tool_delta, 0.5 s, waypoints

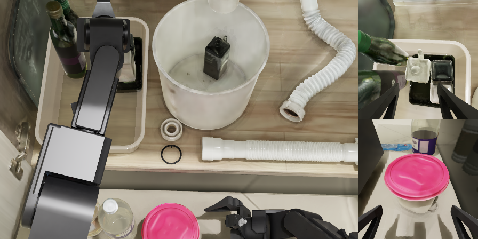R 69 1121 230, -92 40 4, 4 0 100, 99. L -164 866 592, -20 82 54, 98 18 9, 54. Camera 1234, 0 91 42, 100 0 0

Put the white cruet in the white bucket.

R500500500500500500501 L496501551500498499501
